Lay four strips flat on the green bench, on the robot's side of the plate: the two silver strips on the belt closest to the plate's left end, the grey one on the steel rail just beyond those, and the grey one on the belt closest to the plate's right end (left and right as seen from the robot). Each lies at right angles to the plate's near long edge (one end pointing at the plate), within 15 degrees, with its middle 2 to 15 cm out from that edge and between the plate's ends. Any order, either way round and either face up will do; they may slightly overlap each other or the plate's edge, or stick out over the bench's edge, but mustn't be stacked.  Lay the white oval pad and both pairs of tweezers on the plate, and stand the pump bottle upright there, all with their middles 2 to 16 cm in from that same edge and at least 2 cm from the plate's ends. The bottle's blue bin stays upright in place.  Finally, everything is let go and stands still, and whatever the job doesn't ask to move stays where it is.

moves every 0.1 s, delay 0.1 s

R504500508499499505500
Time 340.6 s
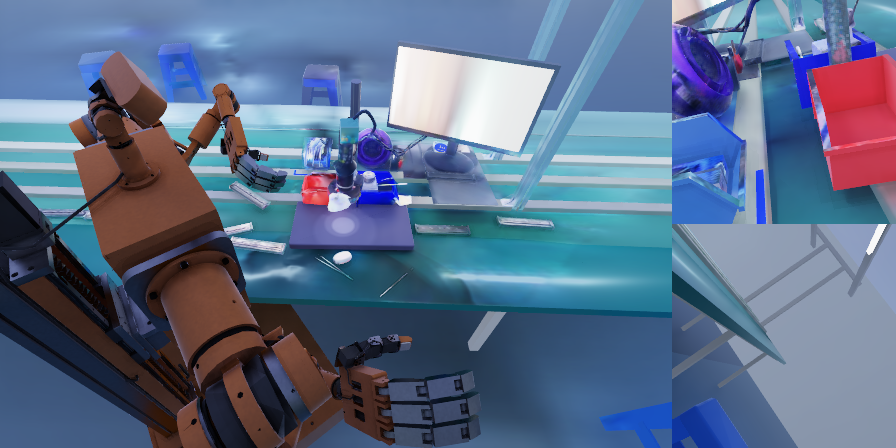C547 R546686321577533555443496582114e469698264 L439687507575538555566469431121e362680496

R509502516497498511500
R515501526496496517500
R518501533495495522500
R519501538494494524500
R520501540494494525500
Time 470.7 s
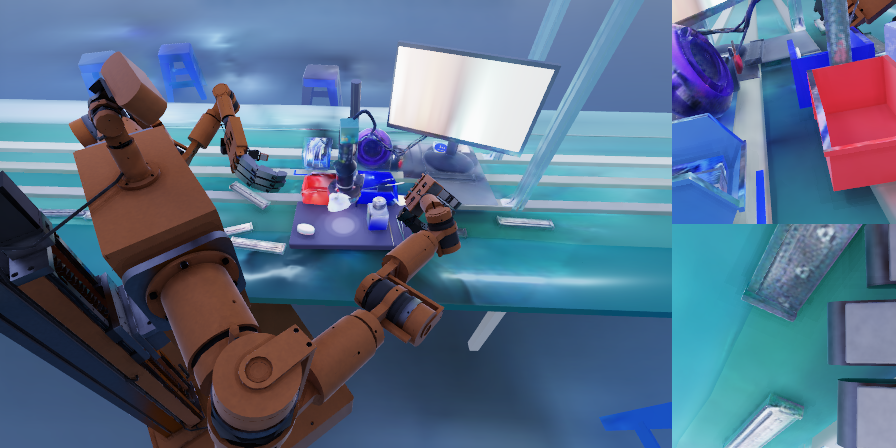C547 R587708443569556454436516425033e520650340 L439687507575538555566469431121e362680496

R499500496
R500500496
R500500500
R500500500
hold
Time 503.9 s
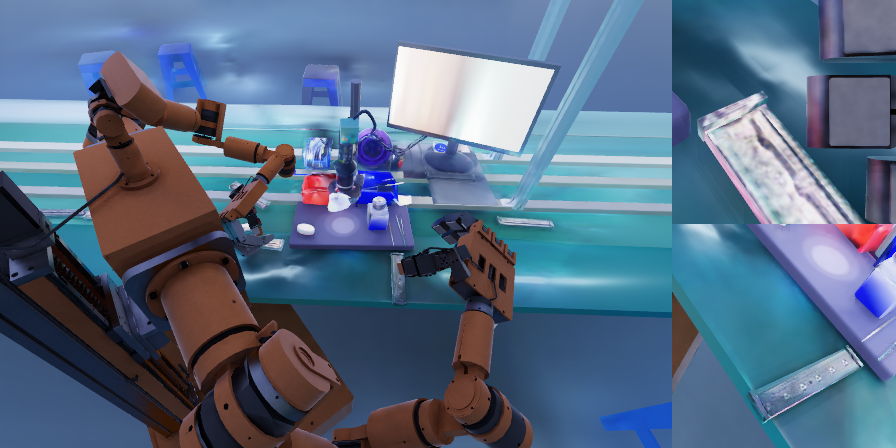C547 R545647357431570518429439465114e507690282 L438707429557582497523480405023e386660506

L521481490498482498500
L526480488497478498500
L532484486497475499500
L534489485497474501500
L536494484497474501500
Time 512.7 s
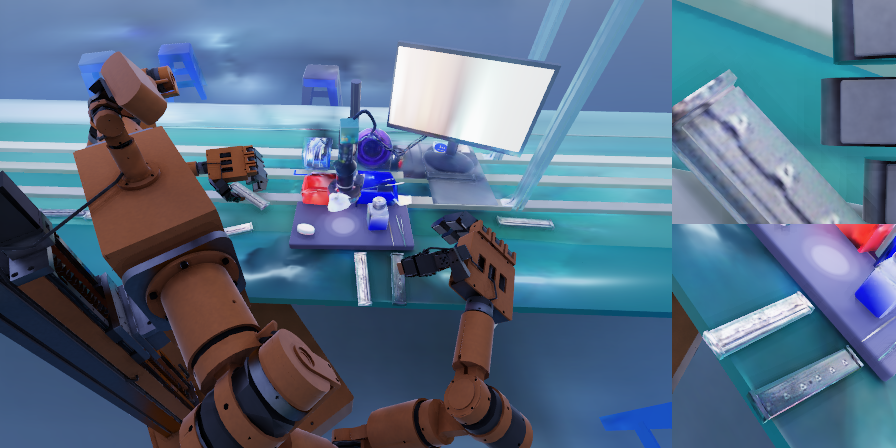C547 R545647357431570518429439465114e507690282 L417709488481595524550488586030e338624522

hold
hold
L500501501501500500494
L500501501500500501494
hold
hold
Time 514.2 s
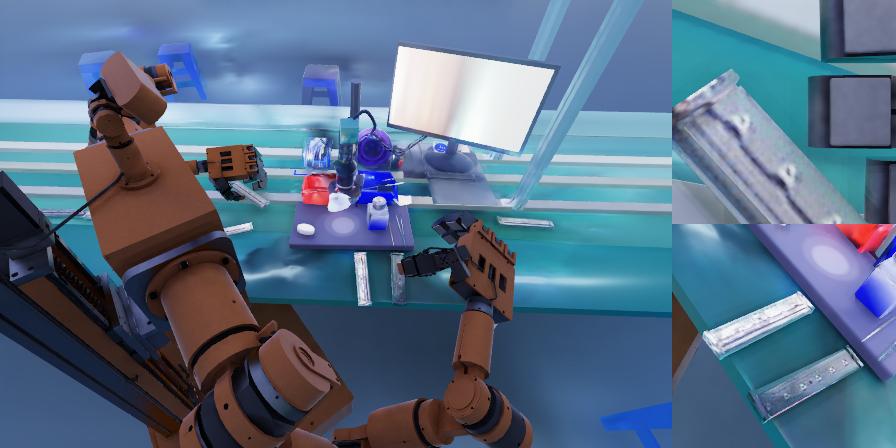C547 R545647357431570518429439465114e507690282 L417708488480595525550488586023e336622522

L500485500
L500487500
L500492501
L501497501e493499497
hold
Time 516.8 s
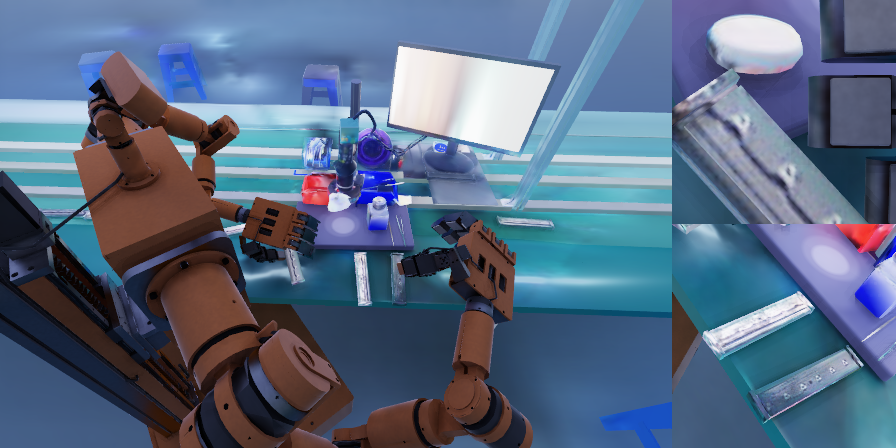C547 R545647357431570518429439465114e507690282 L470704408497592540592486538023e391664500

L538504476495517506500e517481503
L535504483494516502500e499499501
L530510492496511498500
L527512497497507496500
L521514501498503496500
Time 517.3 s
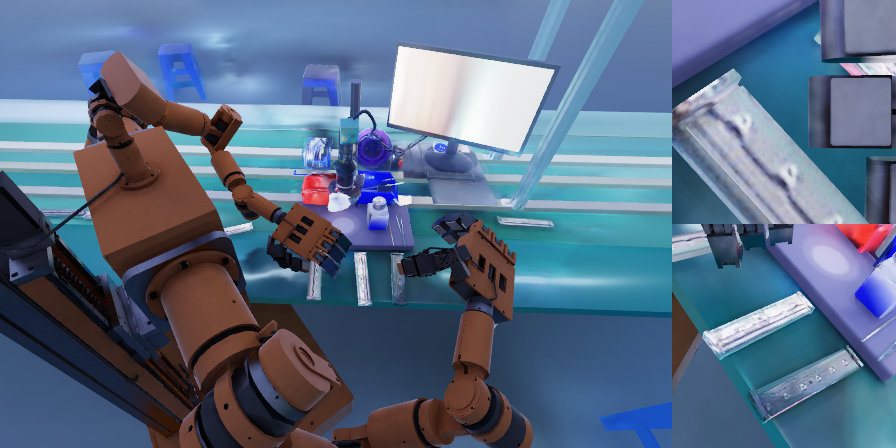C547 R545647357431570518429439465114e507690282 L487706400502595532598492517023e395663498

L516516505499500495500
L509516504e452557447
L499520503e472530464
L499510499
L500504499
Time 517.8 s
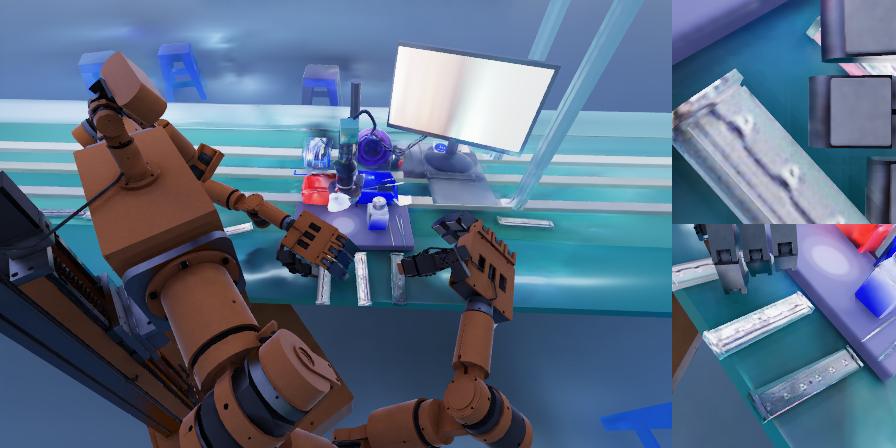C547 R545647357431570518429439465114e507690282 L492714401507595530598488515023e377686480

L500501501500500500524
L500499501500500500524
L500499500500500500520
L500498501500500500512
hold
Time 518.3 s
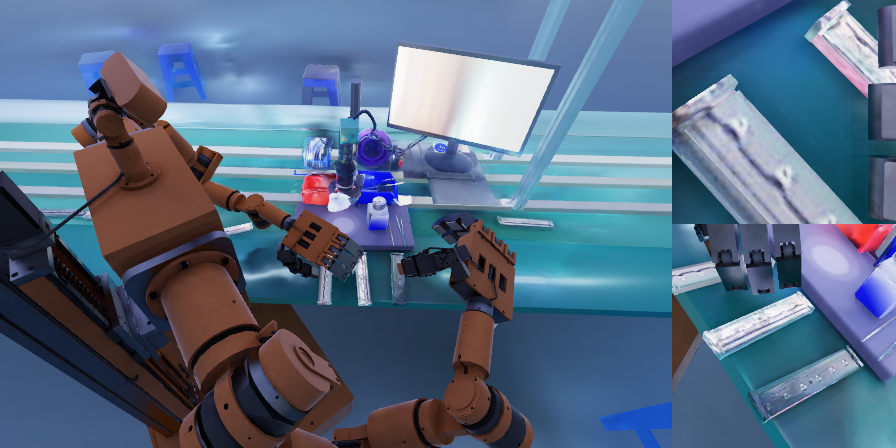C547 R545647357431570518429439465114e507690282 L492713401507595530598487516058e377686478

hold
hold
hold
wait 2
L500491501500501500506
L499482501500501500506
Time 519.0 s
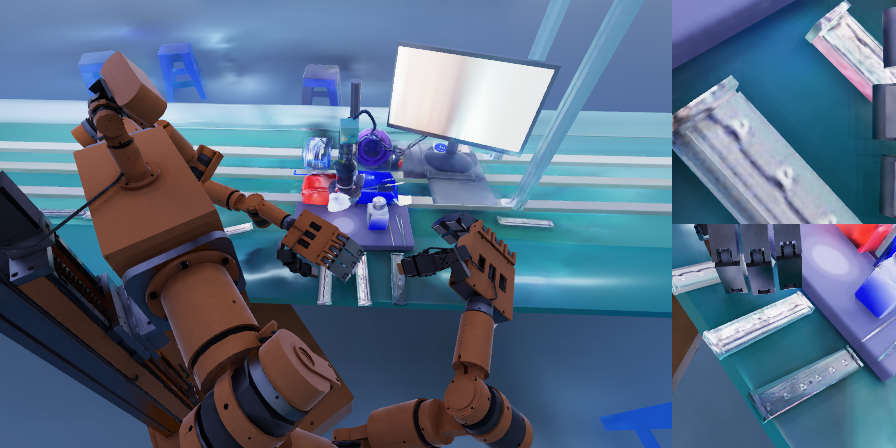C547 R545647357431570518429439465114e507690282 L492713401507595530598488515062e377685481

L488474510502507499500
L477471519504513499500
L462476524503519502500e482480532
L454480528504523503500
L449488528503524503500
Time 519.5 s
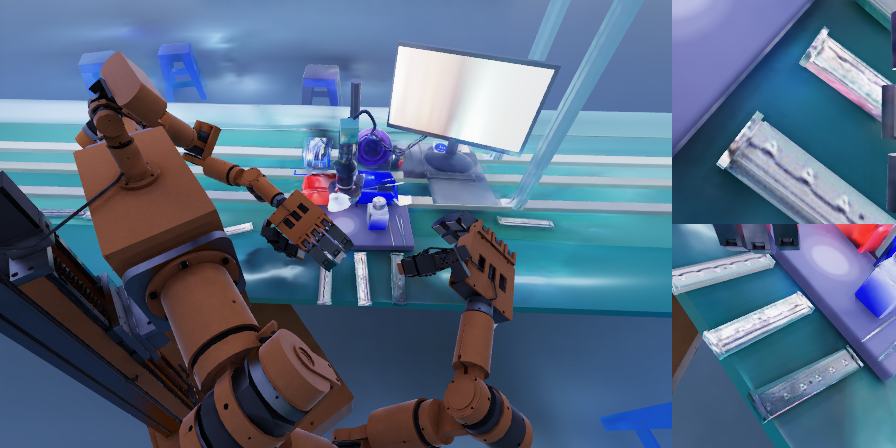C547 R545647357431570518429439465114e507690282 L480700409513594531599489493065e376673497

L448493529503524502500
L446498529502523502500
L446500529501523501500
L447502529501522501500
L447503529500520500500
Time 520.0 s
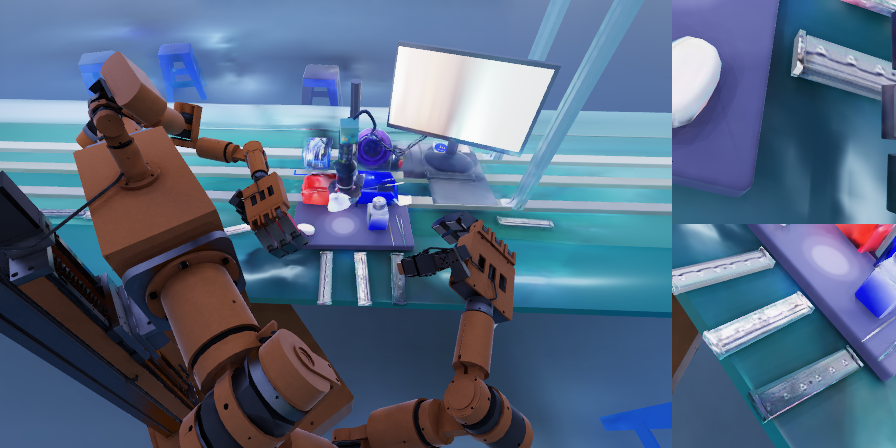C547 R545647357431570518429439465114e507690282 L452698423524593527587492451065e365664508

L446505529500519499500
L446506528500519499500
L448508526499518499500
L450509525499517498500
L456511521499514498500
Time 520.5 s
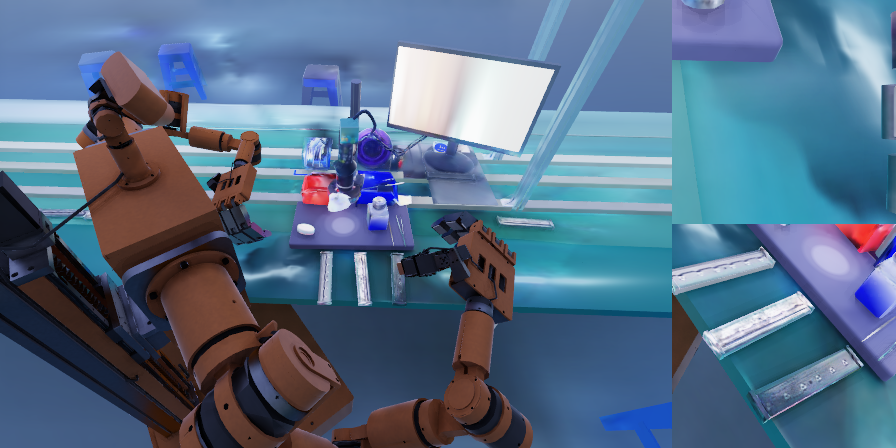C547 R545647357431570518429439465114e507690282 L425701438536592517564489424065e355656513

L463511518499511499500
L473510514499508499500
L480508510499506499500
L489504505500503500500
L497501501
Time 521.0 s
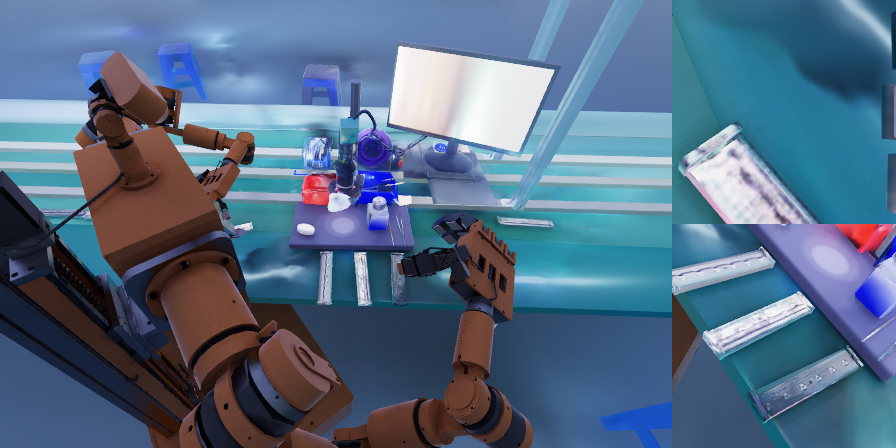C547 R545647357431570518429439465114e507690282 L410705446540591509551486415065e349653514

hold
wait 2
L500506499499497500500
L500511498499494500500
L499513499500496500500
L499512500
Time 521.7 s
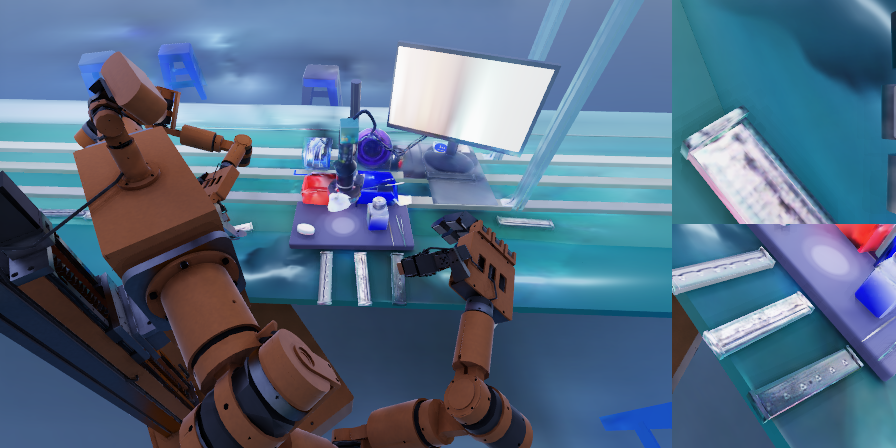C547 R545647357431570518429439465114e507690282 L410708445540591510554486417065e347653514

L500507500
hold
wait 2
L500501500
L500502500
L500502500
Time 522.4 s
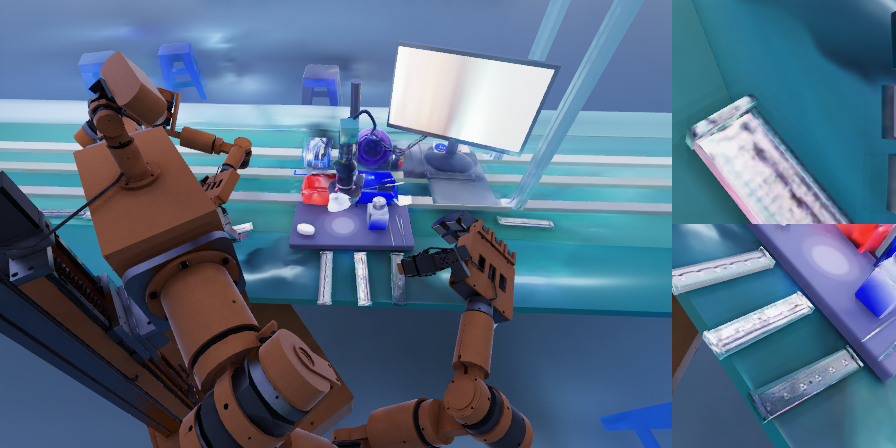C547 R545647357431570518429439465114e507690282 L410711445540591511555486418065e346654514

L500502500
L500503500
L500502500
L500502500
L500502500
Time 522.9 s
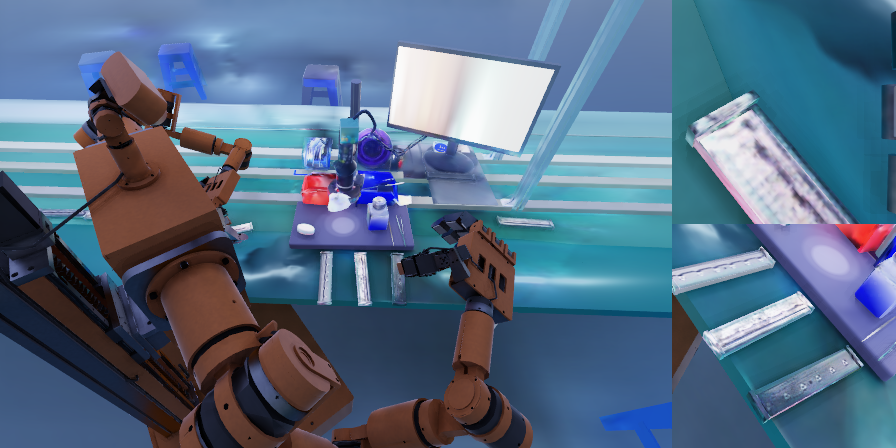C547 R545647357431570518429439465114e507690282 L410712445540591511555485418065e346655513

L500500500
hold
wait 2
L500501499500500500492
L500502497500500500492
L501503496500500500493
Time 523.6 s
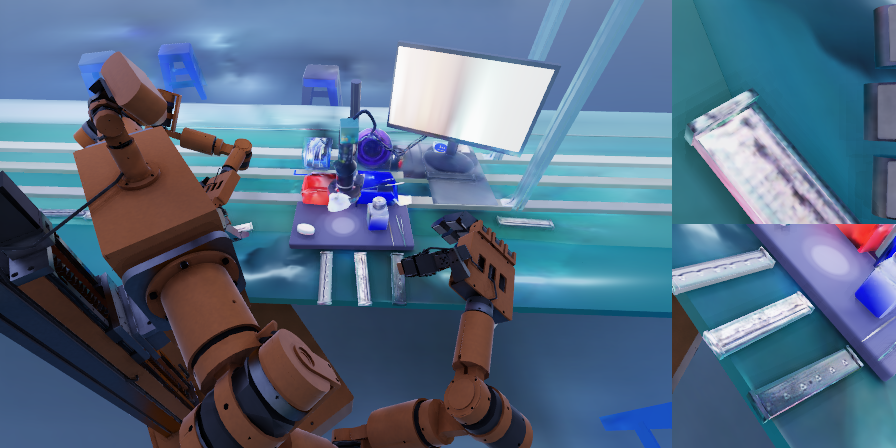C547 R545647357431570518429439465114e507690282 L410712445540591510554485417056e347655513

L502503495500500500490
L502503496
L502503496
L501502497500500500492
L501501499500500500491
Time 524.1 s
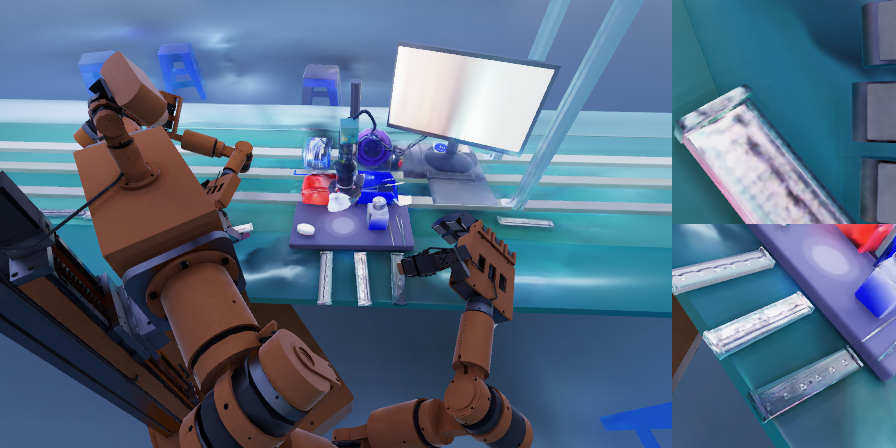C547 R545647357431570518429439465114e507690282 L410713443539591510554486417042e347656513

L501501500500500500494
L500501500500500500492
hold
hold
hold
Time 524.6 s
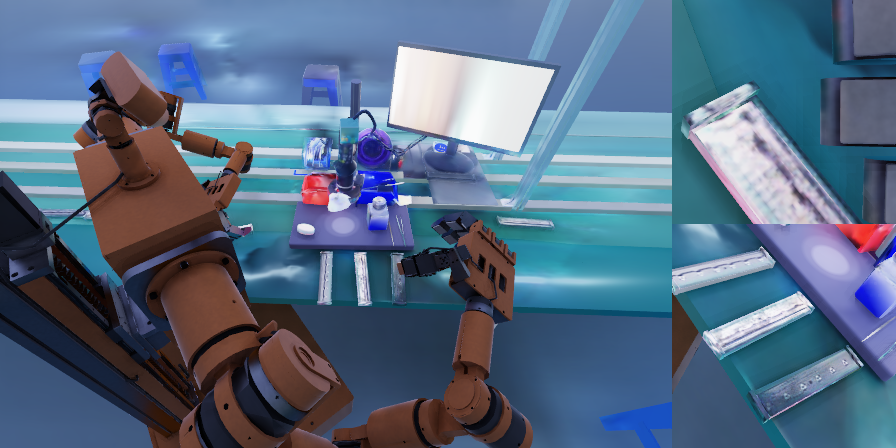C547 R545647357431570518429439465114e507690282 L410714443539592510554486417030e348656512

hold
hold
L501500499500500499494
L501500500500500499494
hold
hold
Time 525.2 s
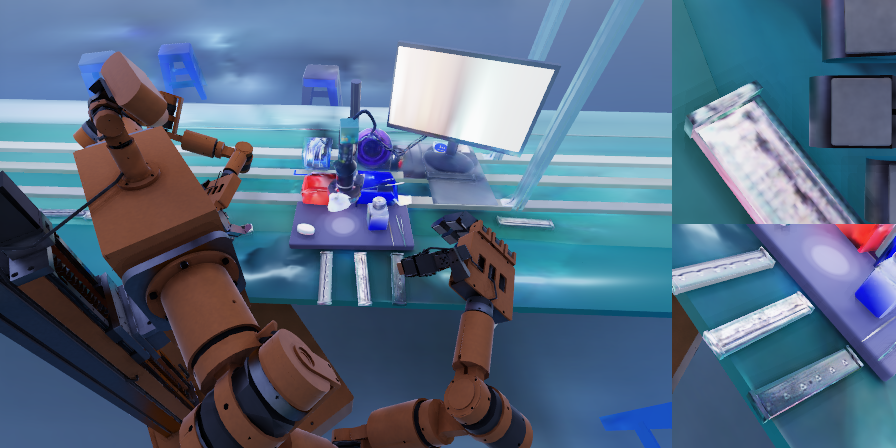C547 R545647357431570518429439465114e507690282 L410714443539591510554486417023e348656512

hold
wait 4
L500497499
L500494499
L501490500
L501487500
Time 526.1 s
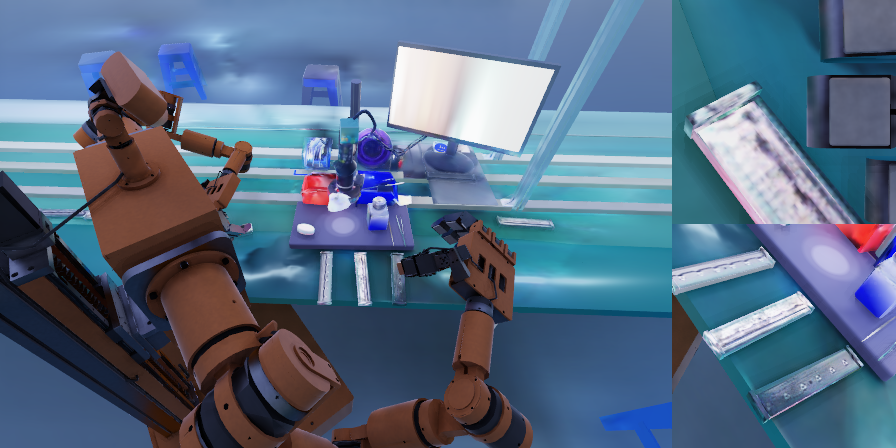C547 R545647357431570518429439465114e507690282 L410712443539591510554486417023e347656513

L500487500
L500489500
L500494500
hold
hold
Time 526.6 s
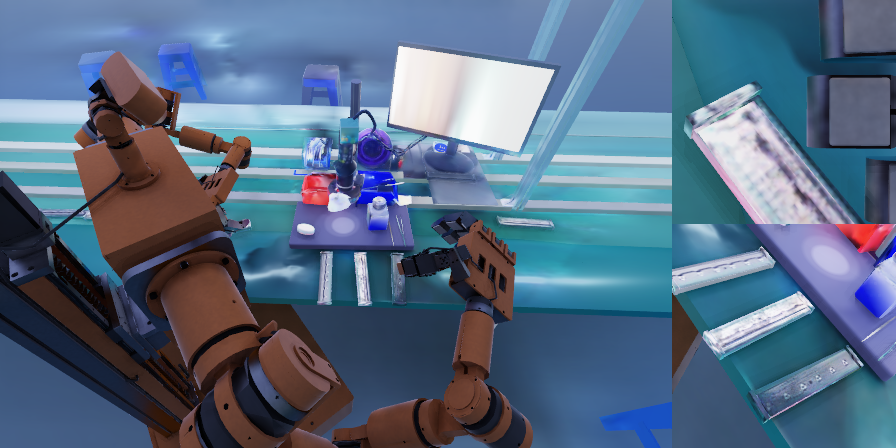C547 R545647357431570518429439465114e507690282 L410708443539591510554486417023e346654514

hold
L508498492499495500500
L516496484499490500500
L525496474498485499500
L532496467497481499500
L538497461497479500500
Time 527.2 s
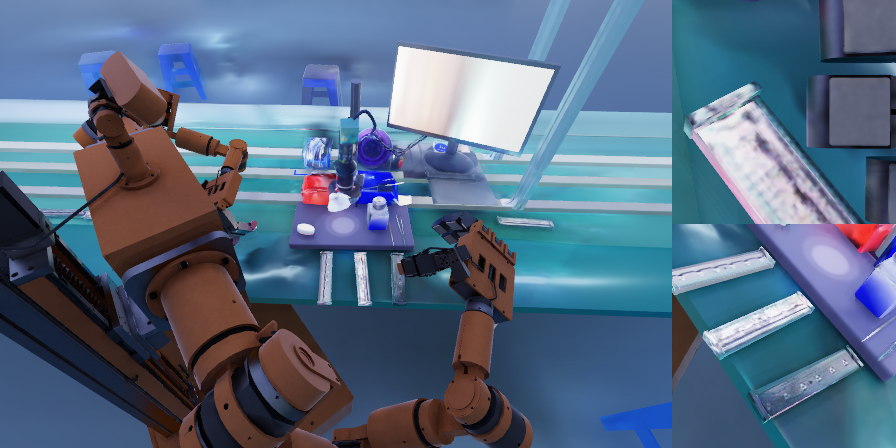C547 R545647357431570518429439465114e507690282 L418706435538591515567484428023e345655512

L542498458497478501500
L544498457497479502500
L544499457497480502500
L545500459499479502500
L545500462500479503500e529522485
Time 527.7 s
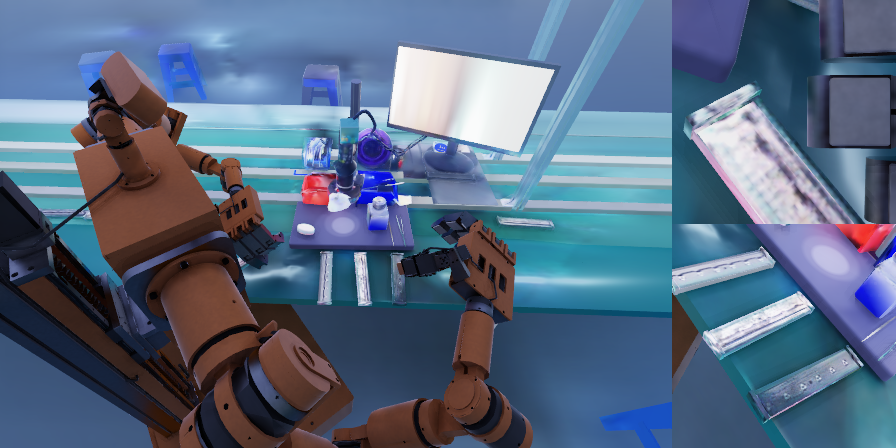C547 R545647357431570518429439465114e507690282 L443706411525593525592485464023e350667505

L541500473501478502500e529515489
L538500483501478502500
L531502491501479500500
L526502496502480498500
L519505500502480498500
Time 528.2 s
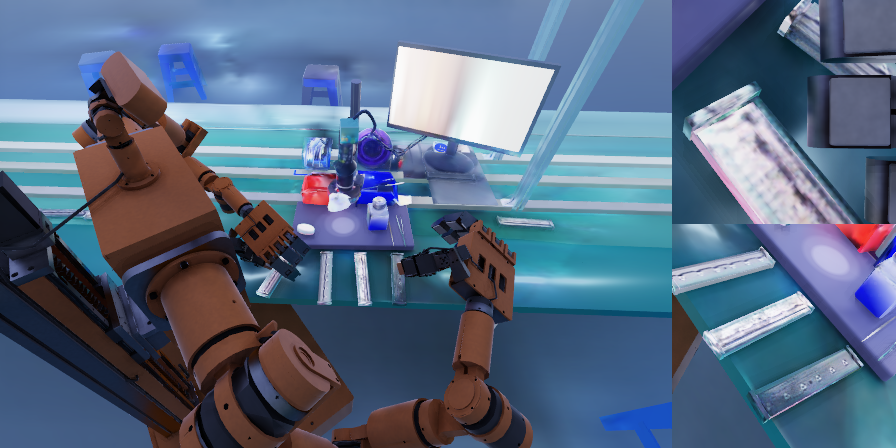C547 R545647357431570518429439465114e507690282 L459707402511594532599489498023e362673500

L519505504503481497500e535499496
L513507502503484500500
L509508501503486501500
L505510500502491501500
L502511499501496501500
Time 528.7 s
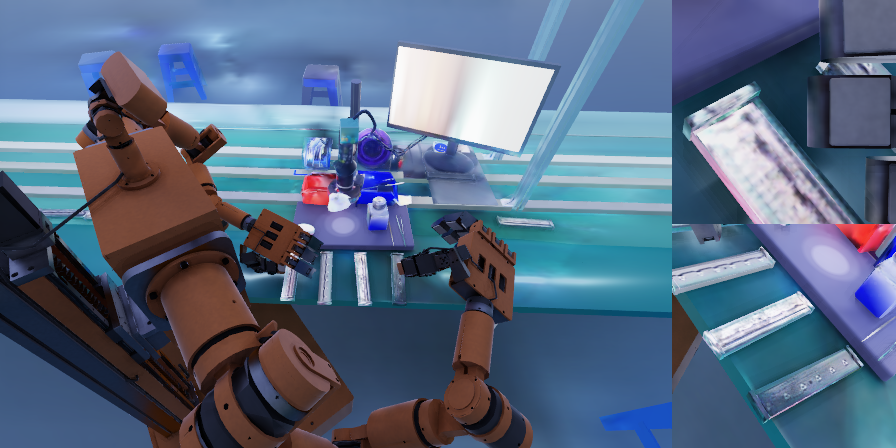C547 R545647357431570518429439465114e507690282 L467711404502592540595487527023e377673497

L500508500
L500504500
L500501500500500500524
L500499500500500500524
L500497500500500500520
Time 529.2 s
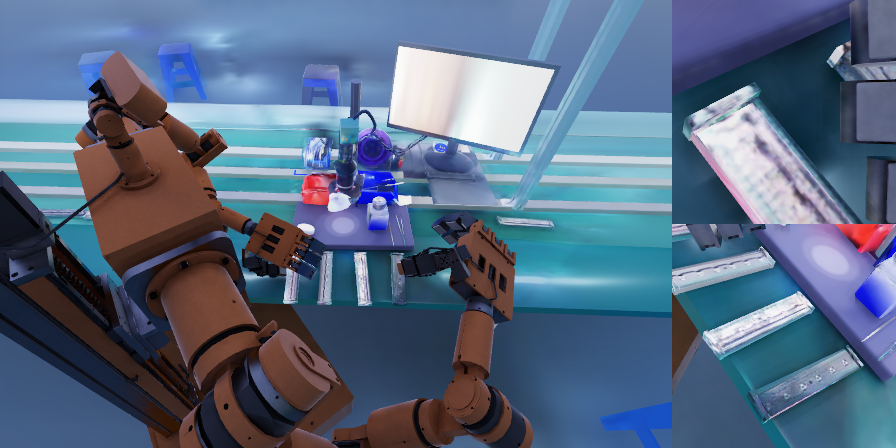C547 R545647357431570518429439465114e507690282 L467713403500591541595487529043e377675495

L500496500500500500512e508495503
L500497500e507495503
hold
hold
hold
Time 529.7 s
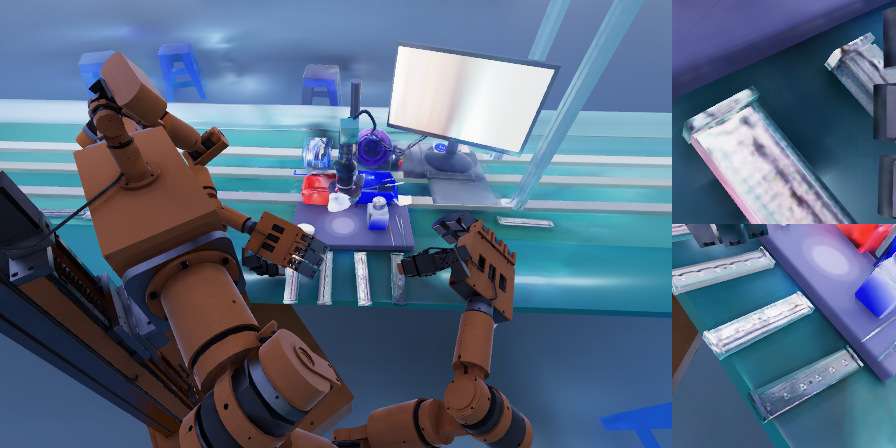C547 R545647357431570518429439465114e507690282 L467713403500591540595487529059e379674496

hold
L500492500500500499505
L500484500500500499505
L501476492497502495507
L501472485495505490509
L501467480494508487509
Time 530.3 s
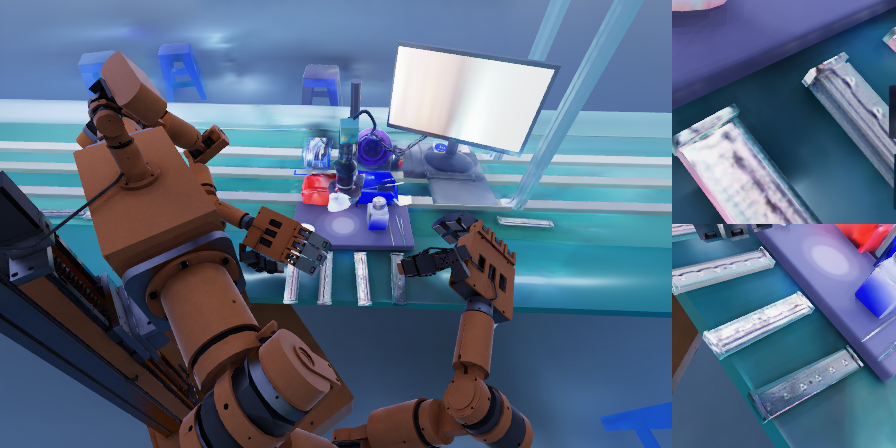C547 R545647357431570518429439465114e507690282 L467705401506592538595483528070e379673497

L501465479494509486508
L501467482495509488500
L500470485496508490500
L500476489497506492500
L500481492498504494500
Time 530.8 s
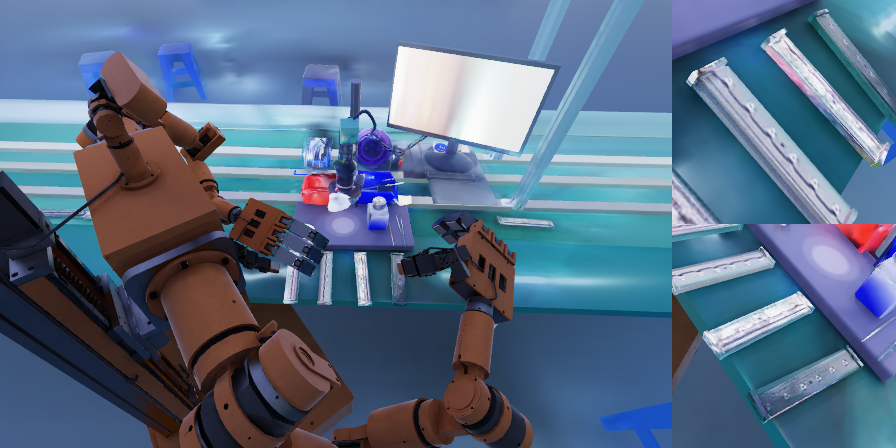C547 R545647357431570518429439465114e507690282 L467689391529593524593467516079e377672498

L501490497499502496500e510491505
L500498499e507494504
L501500501
hold
hold
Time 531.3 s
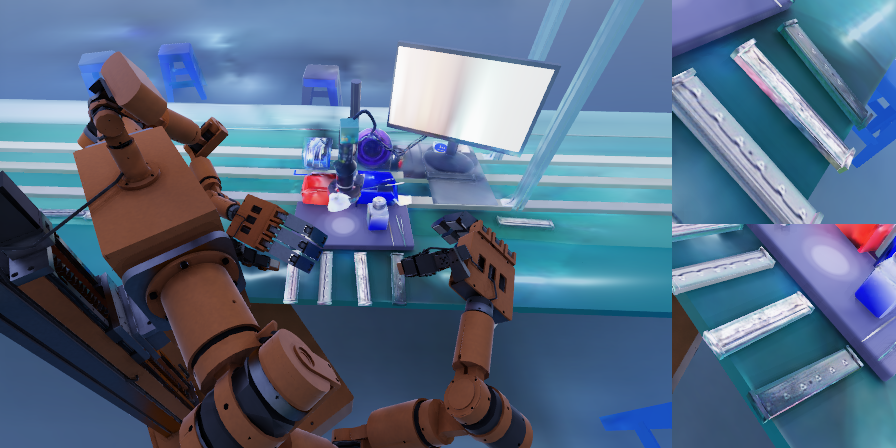C547 R545647357431570518429439465114e507690282 L467685390534592521592463514078e380670500

hold
hold
hold
hold
hold
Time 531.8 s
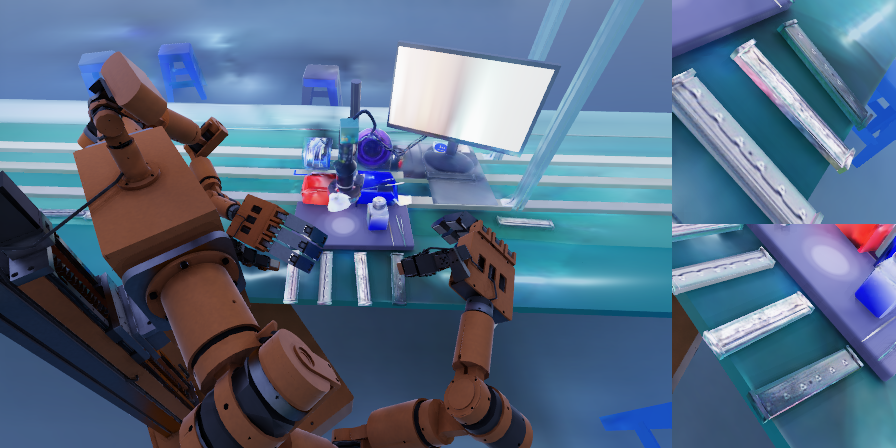C547 R545647357431570518429439465114e507690282 L467685390534592522592463514078e380670500

hold
hold
hold
hold
hold
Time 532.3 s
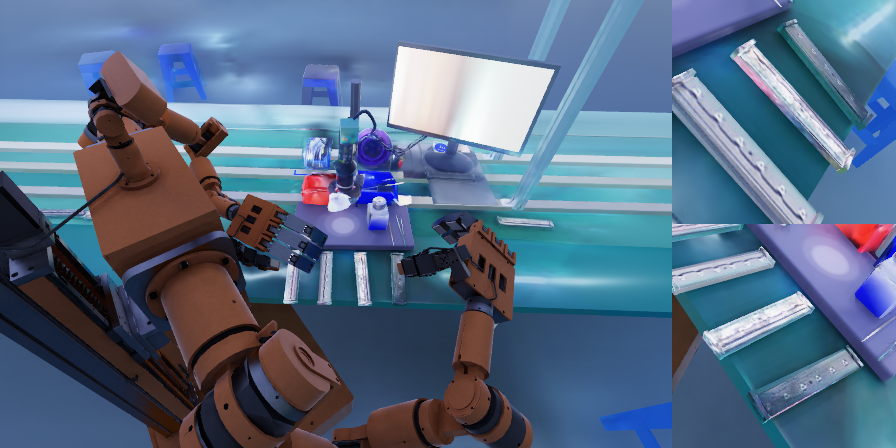C547 R545647357431570518429439465114e507690282 L467685390534592522592463514078e380670500

done
